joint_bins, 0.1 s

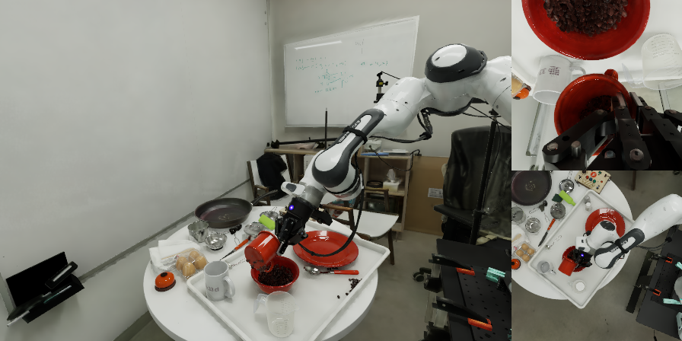R joints -52 53 53 -124 4 170 -86, 619 116 173, 27 60 -75, -91 40 -1, 10. Camera 316 720 617, 50 -82 -27, -86 -51 -5

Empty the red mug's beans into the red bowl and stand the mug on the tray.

120 142 131 131 128 123 119 1
